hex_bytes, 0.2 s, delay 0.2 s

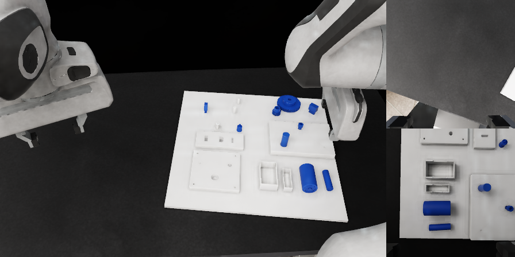R 268 525 548, 0 100 1, 7 -1 100, 76. L -225 454 438, 1 100 0, 91 -1 41, 58. Camera 710, 0 71 70, 100 0 0

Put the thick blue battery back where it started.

8038028167F97FD7FA087800800800800800800428
